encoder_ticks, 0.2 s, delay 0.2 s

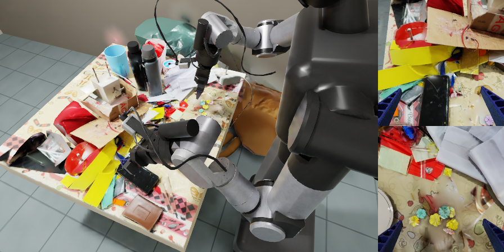R joints -37 -39 23 -116 -45 108 -52, 366 -189 96, 22 4 -97, 18 -98 0, 103. L joints -9 9 7 -138 14 84 92, 439 219 179, 80 -12 -59, -15 -99 0, 103. Camera 144 491 746, 23 -57 -79, -93 -36 -1
1626,1607,2314,729,1535,3275,1456,103,1949,2147,2129,482,2209,3009,3097,103

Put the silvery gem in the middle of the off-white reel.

1438,1674,2429,1069,1473,3215,1279,29,1949,2147,2129,482,2209,3009,3097,103
